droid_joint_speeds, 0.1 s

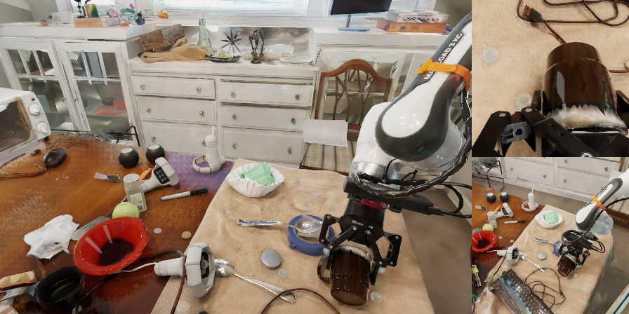R joints -72 36 65 -155 19 161 51, 371 130 42, -6 64 -76, 98 18 7, 74. Camera 383 528 511, 44 -73 -52, -85 -52 0

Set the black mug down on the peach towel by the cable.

[-0.01, -0.01, 0.01, 0.00, 0.00, 0.00, 0.00, 0.61]
